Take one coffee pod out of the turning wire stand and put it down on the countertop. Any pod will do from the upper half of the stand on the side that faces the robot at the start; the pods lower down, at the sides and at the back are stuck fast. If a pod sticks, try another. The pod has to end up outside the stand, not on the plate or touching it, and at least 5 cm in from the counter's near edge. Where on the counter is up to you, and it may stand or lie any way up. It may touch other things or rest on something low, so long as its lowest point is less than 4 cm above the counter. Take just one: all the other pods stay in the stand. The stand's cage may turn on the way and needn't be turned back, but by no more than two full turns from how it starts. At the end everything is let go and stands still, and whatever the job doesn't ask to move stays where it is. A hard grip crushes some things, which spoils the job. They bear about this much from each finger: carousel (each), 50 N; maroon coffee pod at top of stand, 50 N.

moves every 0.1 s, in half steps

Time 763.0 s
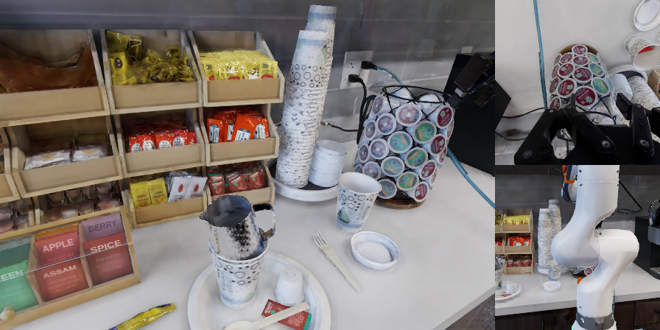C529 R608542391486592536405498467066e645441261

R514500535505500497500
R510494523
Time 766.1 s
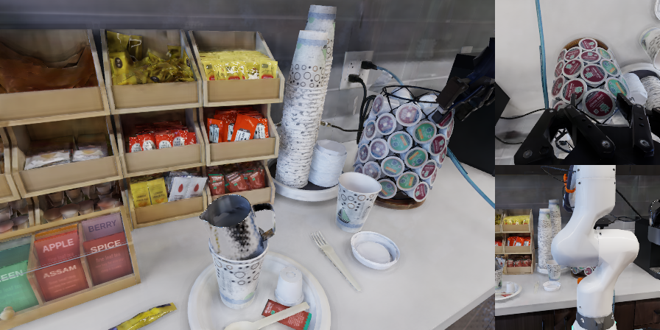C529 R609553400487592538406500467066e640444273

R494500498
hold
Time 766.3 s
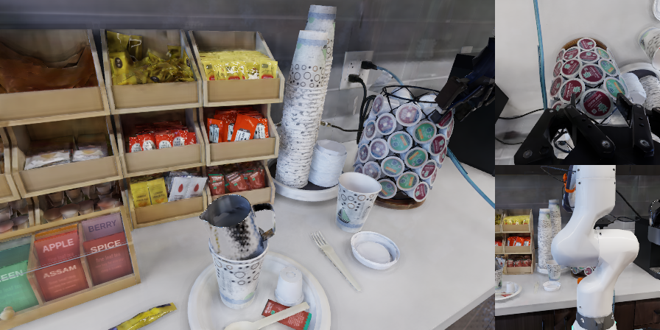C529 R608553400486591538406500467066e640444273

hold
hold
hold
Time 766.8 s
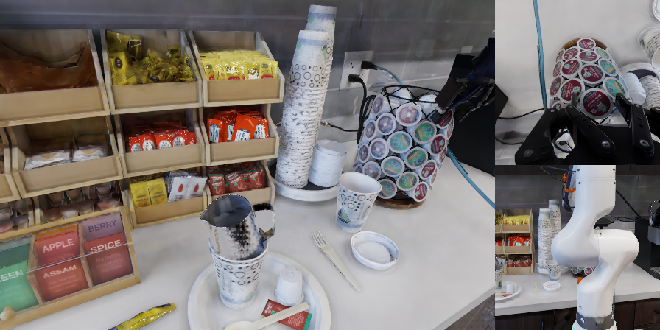C529 R608553400486591538406500467063e640444273

R500500500501500498460
R502500501501500498460
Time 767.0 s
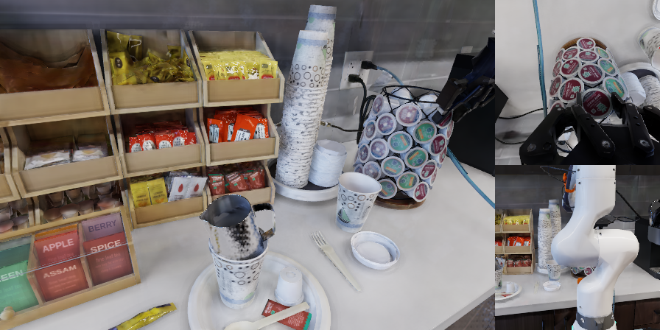C529 R608553400486591538406500467050e640444273

R502500501501500498460
R502500501500500500460
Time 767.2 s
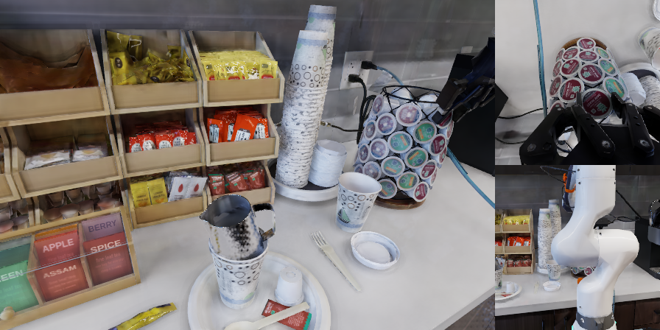C529 R608553400486591538406500467050e640444273

R502500499500502500460
hold
hold
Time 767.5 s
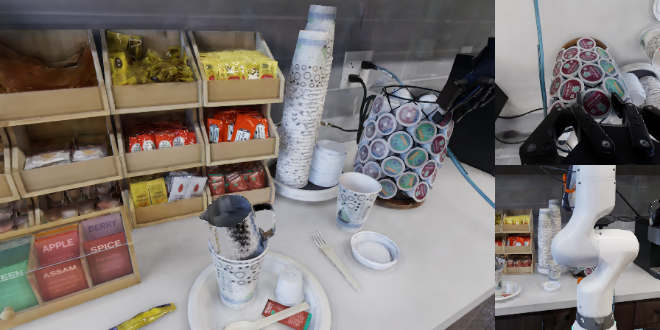C529 R608553400487591538406500467050e640444273

hold
hold
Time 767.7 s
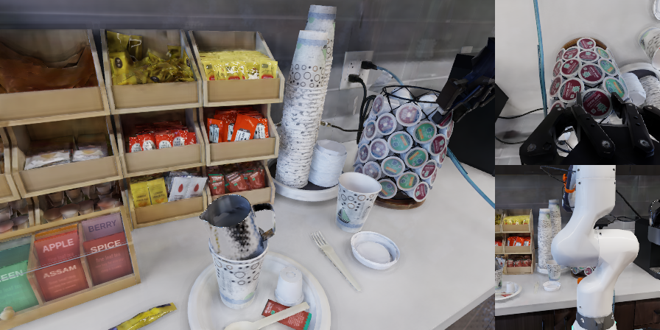C529 R608553400487591538406500467050e640444273

R505498489
R508496479
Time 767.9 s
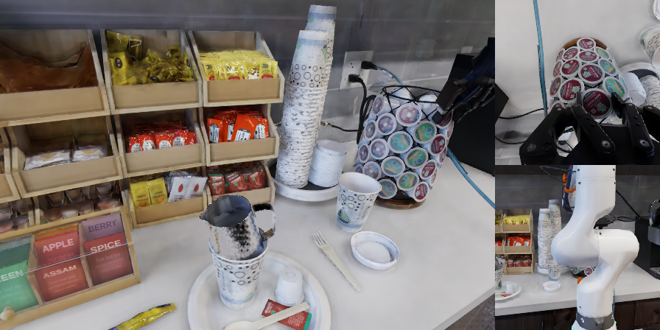C529 R608553400487591538405500467050e640444273

R515492460
R521486444
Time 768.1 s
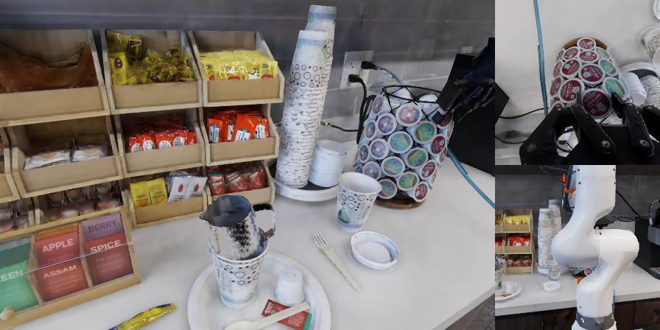C529 R608553399487591539405500468050e640444272

R526482426
R530478417
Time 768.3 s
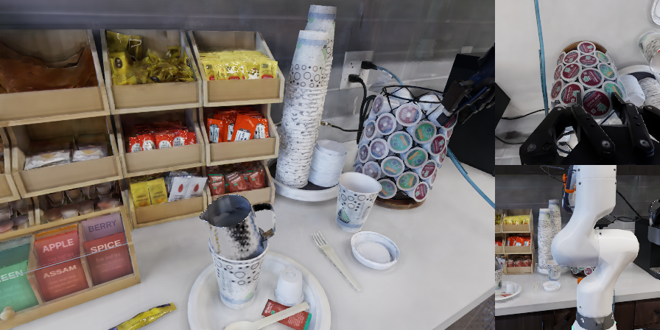C529 R609552396487591539405500468050e642443269

R529478421
R527478429
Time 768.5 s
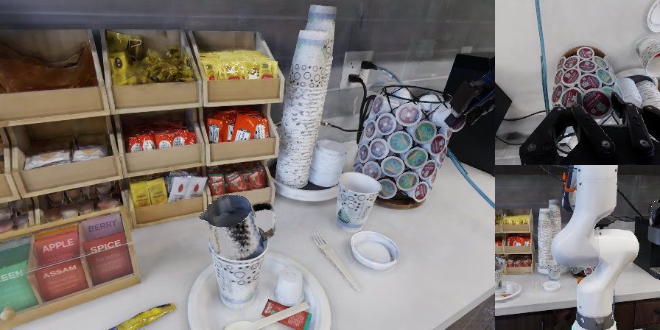C529 R610551392487591538405500468050e643442265

R524480442
R518484455
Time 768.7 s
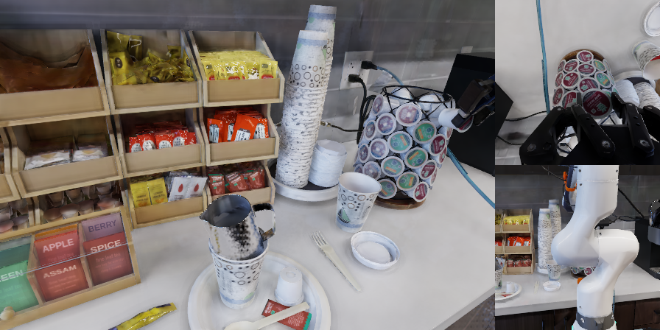C529 R611550389487591539405500467050e645442262

R515488467
R513492474
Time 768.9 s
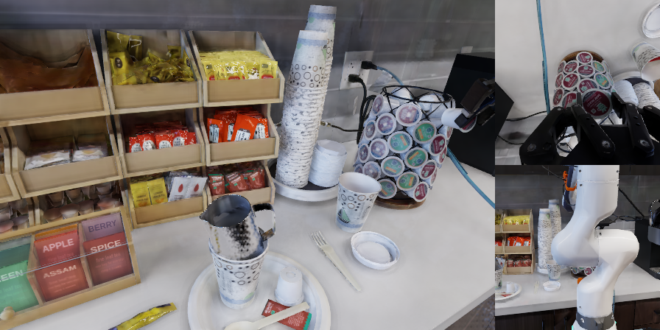C529 R612550387487591539405500467050e645441261

R512494478
R511494480
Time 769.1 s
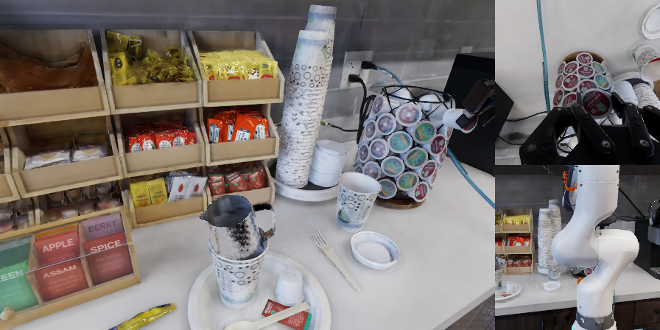C529 R612550387487591539405500468050e646441260

R510494484
R507494488
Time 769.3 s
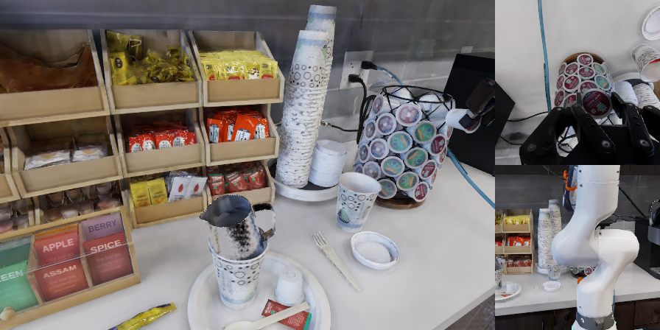C529 R613549386487591539405500468050e646441259

R503496490
R502498494
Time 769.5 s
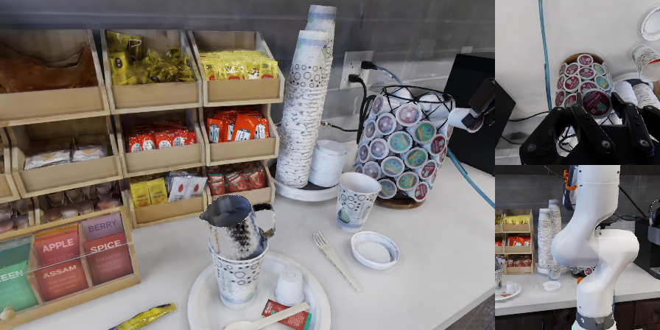C529 R613549385487591539405500468050e647441258

hold
hold
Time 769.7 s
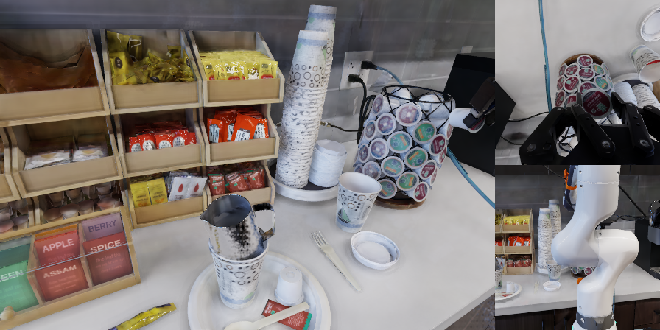C529 R613549384487591539405500468050e647441257

R499502504
R499502504
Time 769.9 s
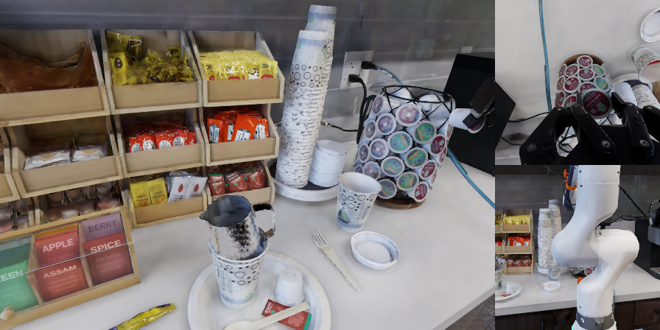C529 R613549384487591538405500468050e647441257

R499502504
R499502504
R499502504
R499502504
R499502504
R490524491
R481548478
R472588464502500501490
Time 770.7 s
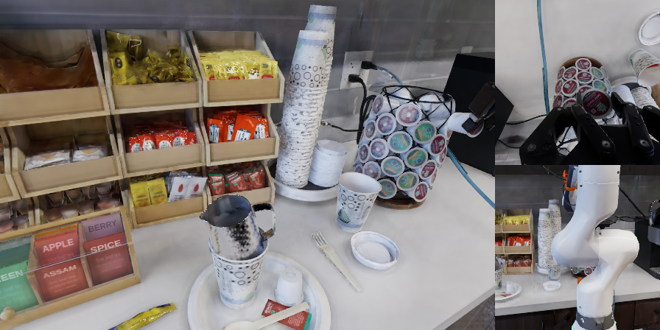C529 R612552382487592537406500467050e646441258

R468620458
R469642461508502502490
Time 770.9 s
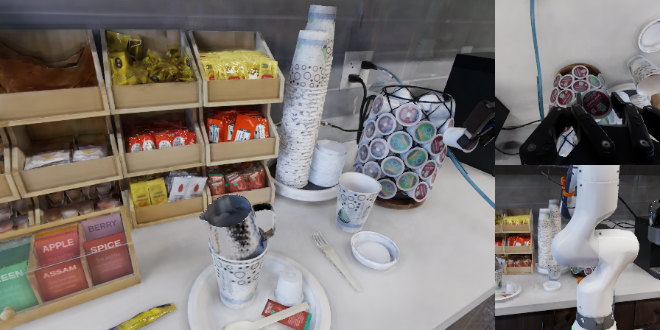C529 R610560379487592538406500466050e644441261

R471654468507502504490
R477656477507502504490
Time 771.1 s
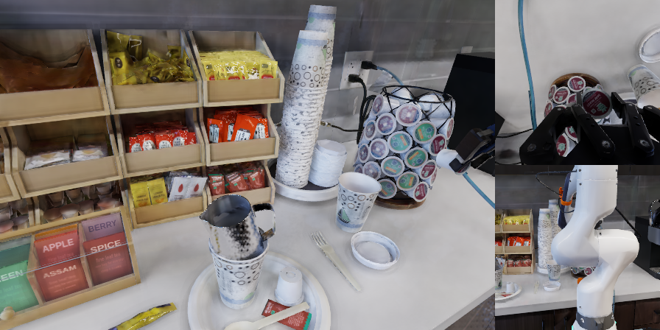C529 R608571376486591538406499467050e641443267

R483656487508502502490
R492646498508500500490
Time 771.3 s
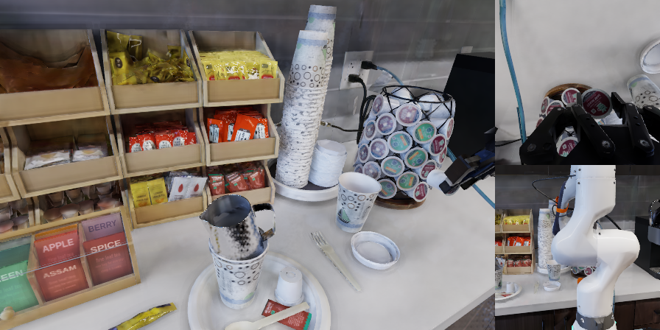C529 R606582374486591539406500467050e638446276

R501638504508502502490
R508616510506502502490
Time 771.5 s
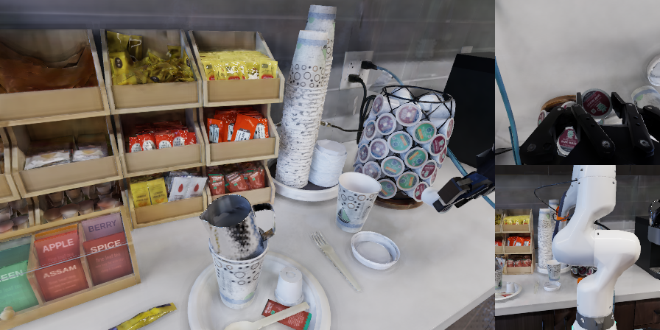C529 R606590373486591540406500467050e637449283

R503600513506500502490
R498574516506500500490
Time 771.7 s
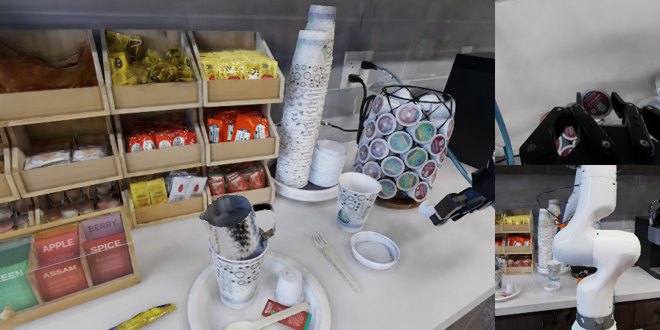C529 R607599372486591540405499468050e637454293

R497558518508500500490
R497540518508500500490
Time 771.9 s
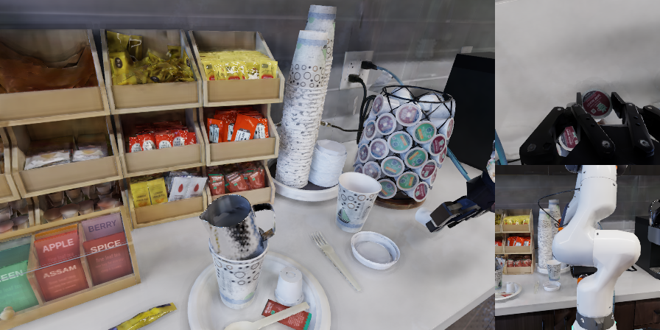C529 R606604373485590540405499468050e637457297

R498528514506498500490
R501514513506498500490
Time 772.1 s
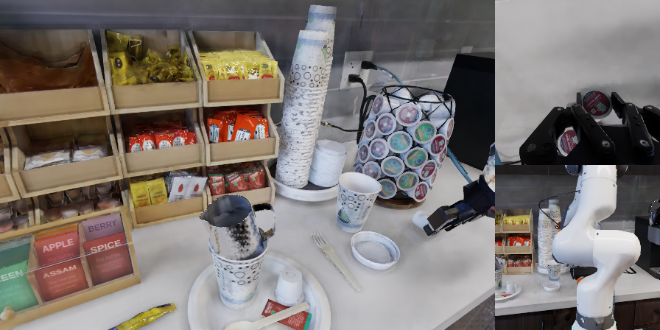C529 R606606373485590540405499468050e636459300

R501506513506498500490
R503500511506500500490
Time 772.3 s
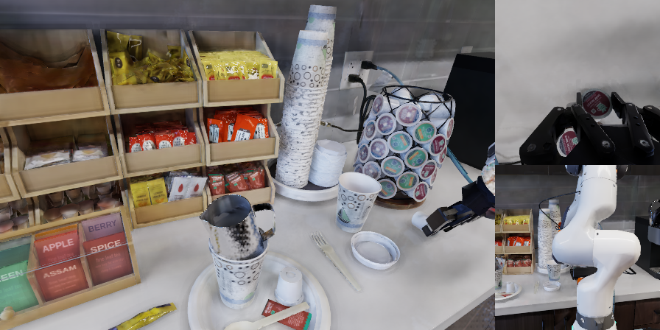C529 R606606373485590540405499468050e636459300

R504500509506500500490
R504500509506500500490
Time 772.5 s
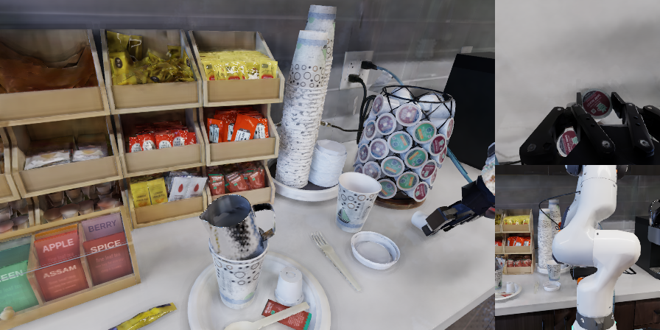C529 R606606374485590541405499468050e636459300

R504500507
R505502505
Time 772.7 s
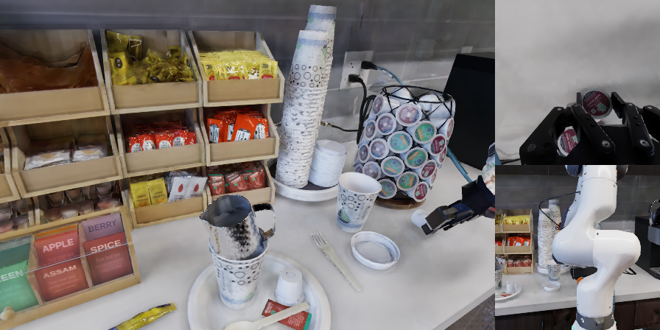C529 R606606374485589542405499468050e636460301

R503502503
hold
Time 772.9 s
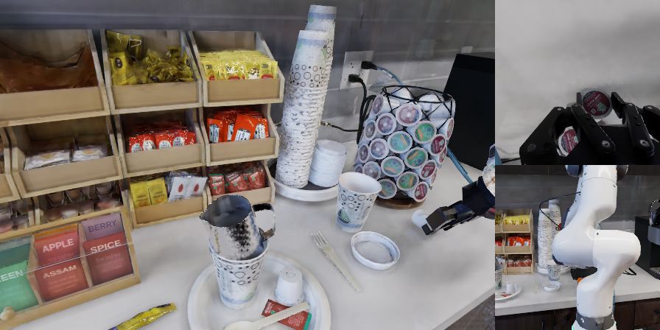C529 R606606374485589543405500468050e636460301

hold
hold
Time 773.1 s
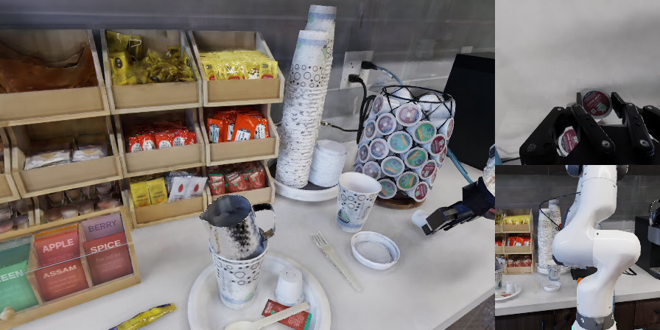C529 R606606374485589543405500468050e636460301

R500500500500500500521
R500500500500500500521
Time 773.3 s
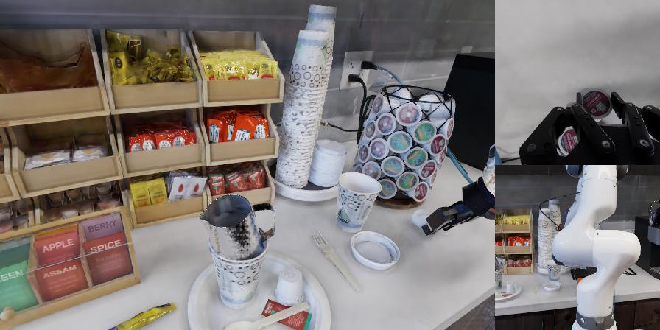C529 R606606374485589543405500468053e636460301

R500500500500500500521
R500500500500500500514
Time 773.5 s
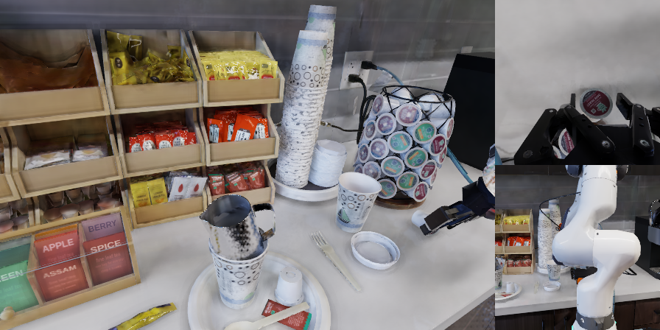C529 R606606374485589543405500468066e636460301

hold
hold
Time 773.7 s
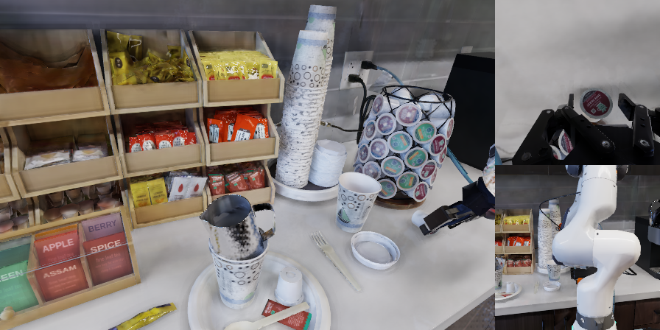C529 R606606374485589543405500468071e636460301

hold
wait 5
R501486496500500500518
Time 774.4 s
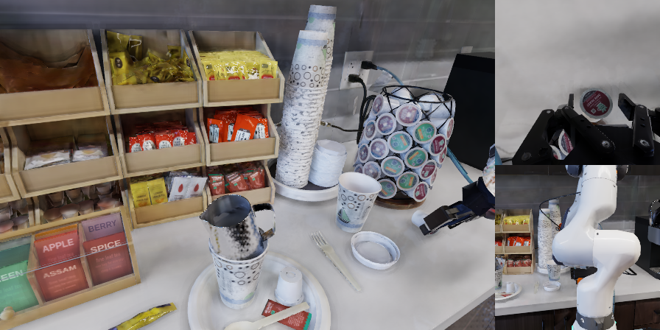C529 R606606374485589543405500468072e636460301

R502472494500500500518
R505446489500500500516
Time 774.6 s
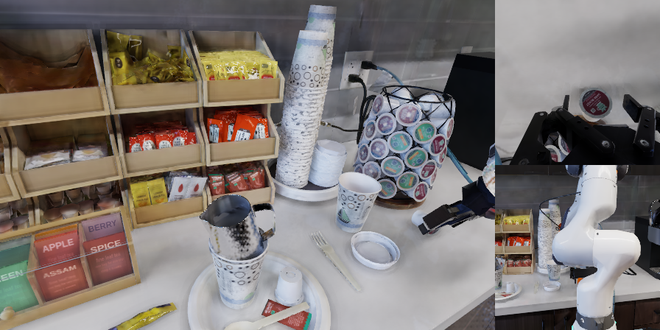C529 R606606375485589543405500468086e637460301

R507422481500500500506
R510410472
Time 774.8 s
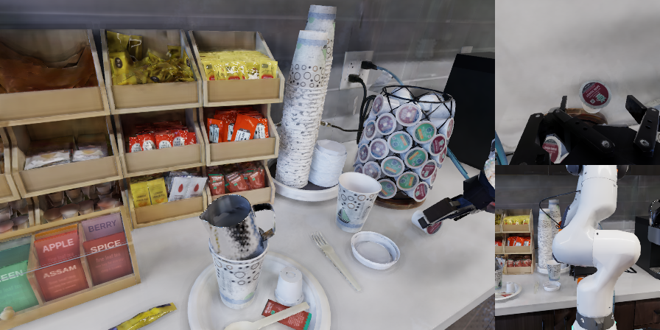C529 R606602376484588545406500467089e637458298

R514404462
R515416459494500498500
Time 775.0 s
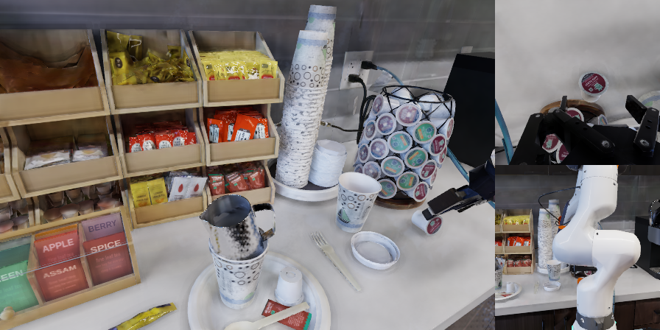C529 R606596375484588545406500466089e638454293

R515428459494502498500
R514448462494504498500
